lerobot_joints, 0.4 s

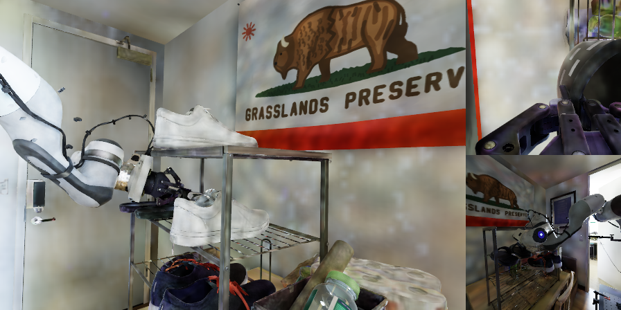R joints 5 14 27 -105 -101 131 21, 722 262 492, 92 -28 -26, -26 4 -97, 9. Camera 276 -504 605, 64 76 2, 76 -64 3
{"j1.pos": 5.5, "j2.pos": 14.0, "j3.pos": 26.5, "j4.pos": -105.4, "j5.pos": -101.0, "j6.pos": 131.2, "j7.pos": 20.6, "grip.pos": 10}

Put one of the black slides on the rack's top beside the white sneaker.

{"j1.pos": 4.8, "j2.pos": 2.2, "j3.pos": 26.7, "j4.pos": -116.6, "j5.pos": -97.9, "j6.pos": 134.8, "j7.pos": 21.7, "grip.pos": 0}
